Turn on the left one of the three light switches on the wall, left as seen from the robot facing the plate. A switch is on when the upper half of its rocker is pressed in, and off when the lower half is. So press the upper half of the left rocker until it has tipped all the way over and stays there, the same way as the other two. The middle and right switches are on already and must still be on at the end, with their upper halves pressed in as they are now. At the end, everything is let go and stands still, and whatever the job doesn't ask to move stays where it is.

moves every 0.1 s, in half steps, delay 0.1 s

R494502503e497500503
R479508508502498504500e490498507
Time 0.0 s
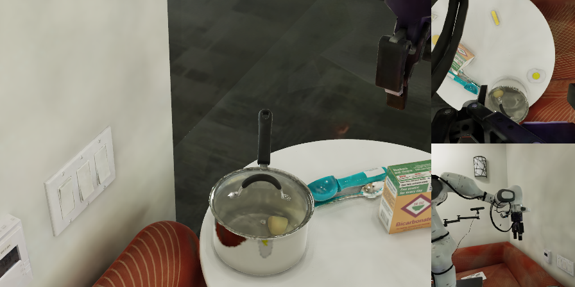C538 R559617428514599510445516418088e649538356

R454516517503498508500e478498518
R426526527503496514500e464498530
R398536536505496518500e449498543
R373546543504496523500e433500555
R350554549505496527500e417504562
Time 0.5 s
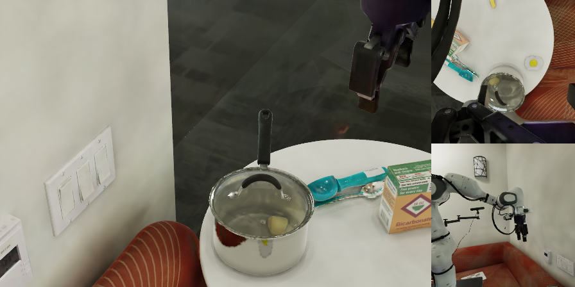C538 R547622432505599514446514417088e643538360

R333562552505496530500e403510568
R321568554505496532500e392516572
R314574553505496535500e384526572
R311580550507498537500e378534569
R311584548508498538500e373544565
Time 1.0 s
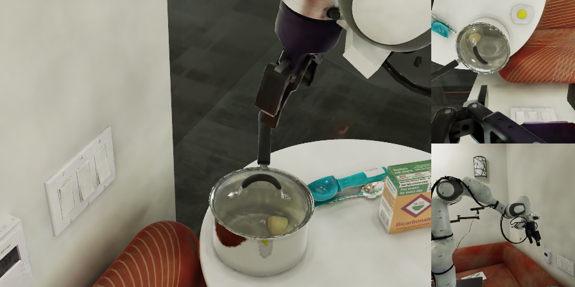C538 R516635441483597520448508415088e627541370

R316588542510498536500e370554560
R324588539511498538500e372562553
R334588534513498536500e374570547
R347586529513498536500e380576541
R361584523514498535500e385580532
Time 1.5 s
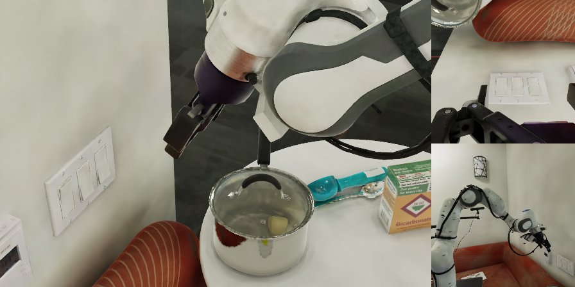C538 R489651445462589525450503414088e608549379

R376578518514498532500e395582525
R391572511512498531500e404580517
R405562507512498528500e415578511
R421552506512498525500e428570507
R437540506512498522500e442562503
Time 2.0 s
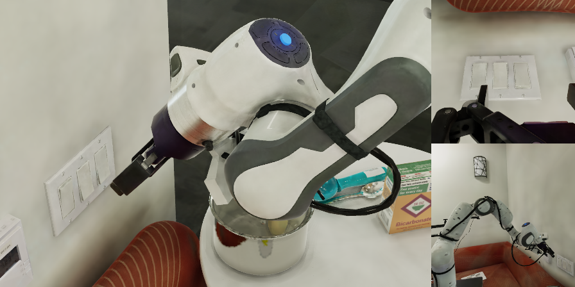C538 R470666445445578530452500412088e591562383

R449528507509500517500e455550502
R464514510508500512500e467536500
R473502511503502508500e482522499
R482494511503502506500
R488490510
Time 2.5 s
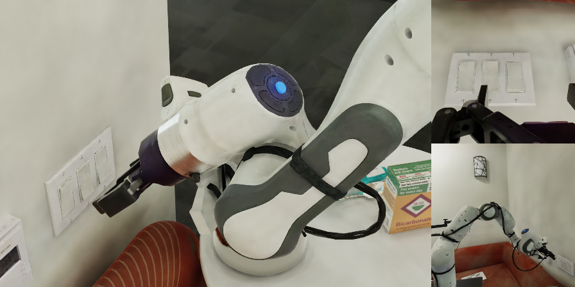C538 R463672445439572533453500412088e584569384

R489490509
R490492507
R492496506
R494498503
R497502503
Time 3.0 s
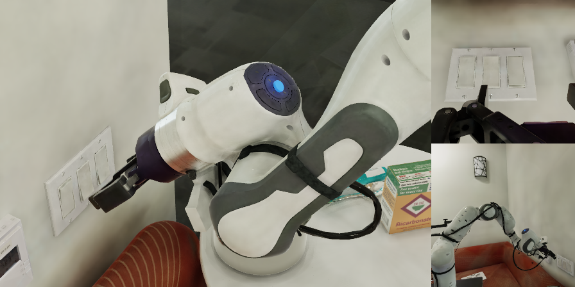C538 R462671446438571534452500412088e584570384

hold
hold
hold
hold
hold
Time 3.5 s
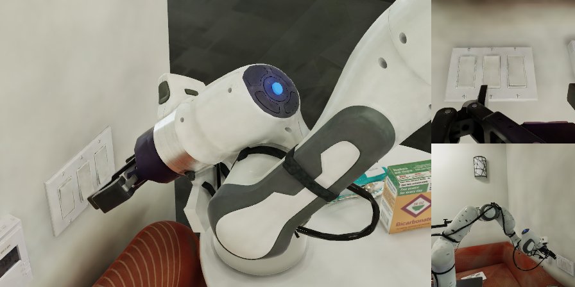C538 R462671446438571534452500412088e583571384

R482520511500500500460
R465540522500498500460
R465542522500498500460
R456550530497498500460
R450548530497498500460
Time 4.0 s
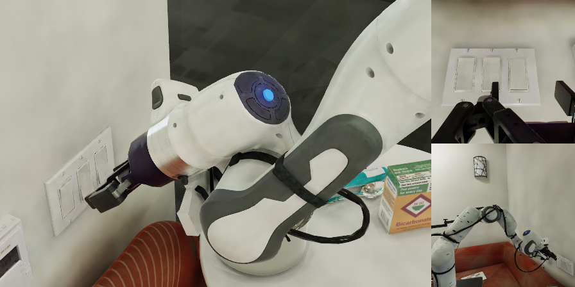C538 R458676449438571534453501412056e580576385

R449544529497498500460
R450536527497500500460
R453528524497500500463
R458520521496500499473
R464516518496500499482
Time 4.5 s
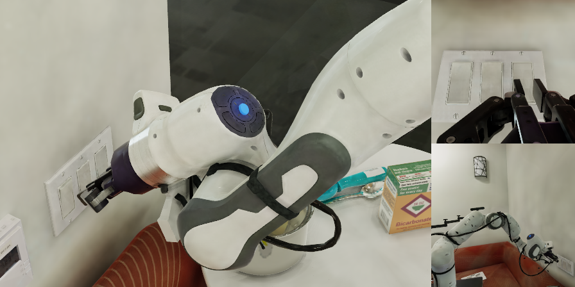C538 R451682453437570534453501412008e576585389

R472512515496500499492
R476508514
R479508511
R483506509
R485504508
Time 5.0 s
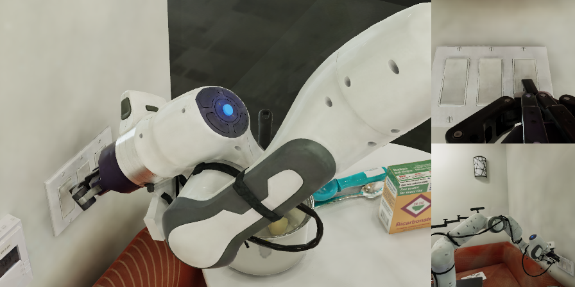C538 R447683455437569535453501412000e574590390

R488504508
R488504508
R492504506496500496500
R493504504
R496504504
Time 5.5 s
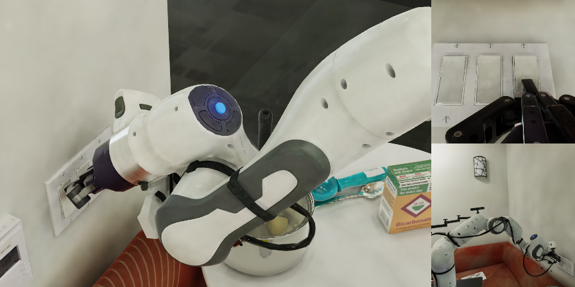C538 R445683456437570534453501412000e574592390

R496502504
R496502504
R496502504
R496500504
R496500504
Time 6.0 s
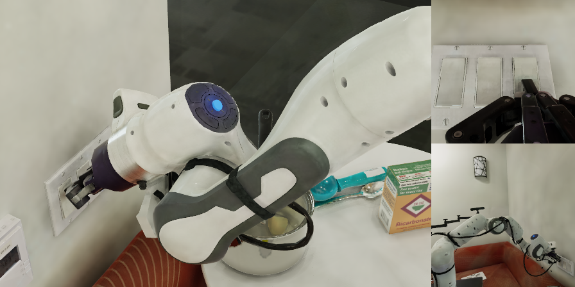C538 R445684456438571533453500412000e574592391

R496498504
R496496504
R496496504
R496496504
R496496504
R508494497
R521490489
R547468476501498501540
R572446464501498501540
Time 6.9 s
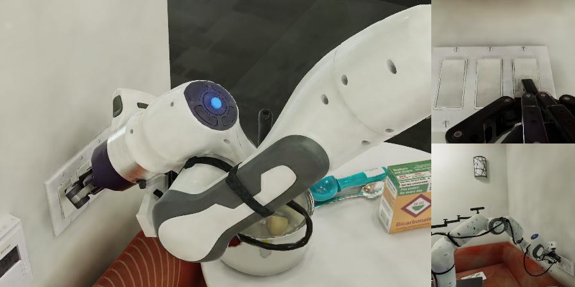C538 R445684456438571533453500412003e575589391

R595416451500498500540
R608392443500498497540
R593412447498498496540
R576442454497498494540
R561476464498500493540
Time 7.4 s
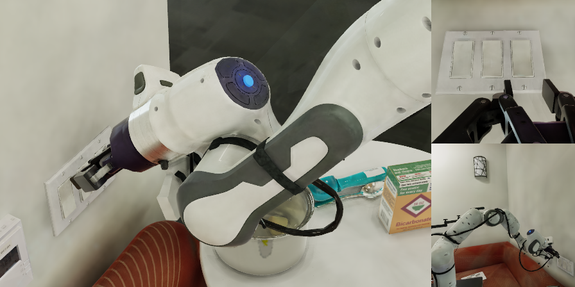C538 R454669452436569534453499412048e580577388

R547498473500500494540
R539504479500500494531
R533502485500500497522
R529500489500500497513
R527502492
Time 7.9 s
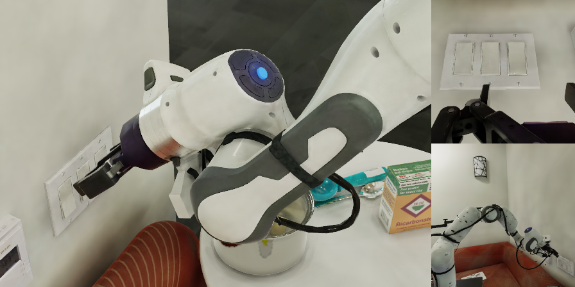C538 R457668449437570533454500411088e583572386

R520506494
R511508494
R503508497
R497506500
R496502502
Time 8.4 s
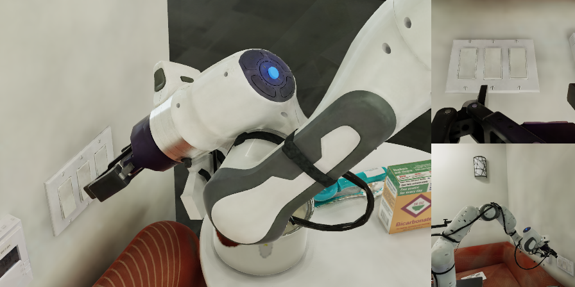C538 R461668448438571533453500412088e585570386

R494500503
R494500503
R494502503
R494502503
R494502503
R494502503
R494502503
R494502503
R494502503
R494502503
R496504502
hold
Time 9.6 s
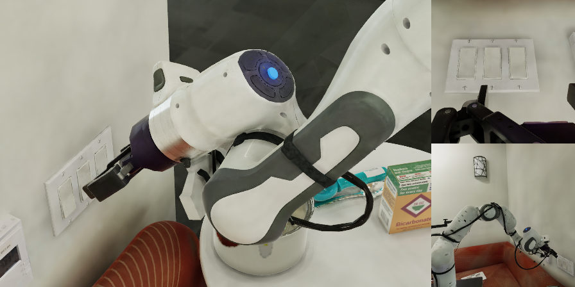C538 R460668448438571533453500412088e584570386

hold
hold
hold
hold
hold
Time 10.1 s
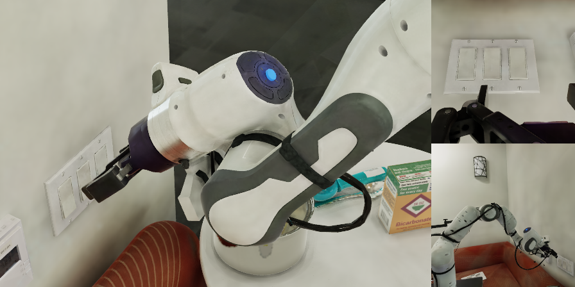C538 R460669448438571533453500412088e584571386

hold
hold
hold
hold
hold
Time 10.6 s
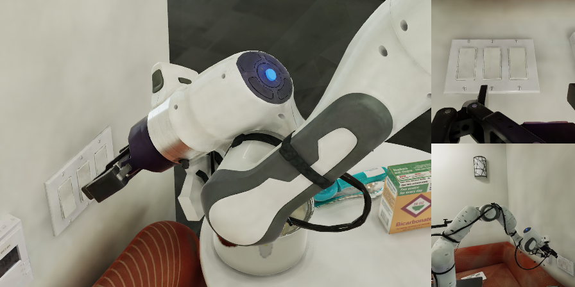C538 R460669448438571533453500412088e584571386

done
